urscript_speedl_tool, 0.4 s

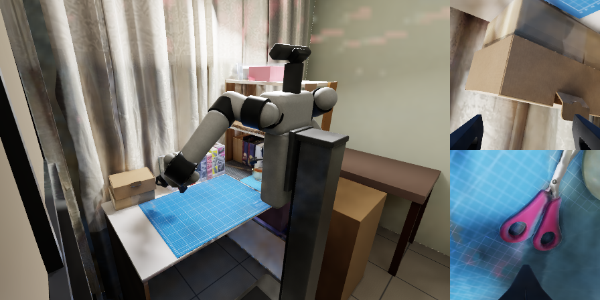R 262 591 1195, 8 98 20, 25 -22 94, 0. L -321 519 987, -70 57 44, -39 21 -90, 61. Camera 679, 0 34 94, 100 0 0

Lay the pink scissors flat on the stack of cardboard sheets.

speedl(in_tool([0.000, -0.004, 0.007, 0.00, 0.02, -0.29]), a=5) # right
rq_move(255) # right
speedl(in_tool([0.000, 0.000, 0.000, 0.00, 0.00, 0.00]), a=5) # left
rq_move(83) # left
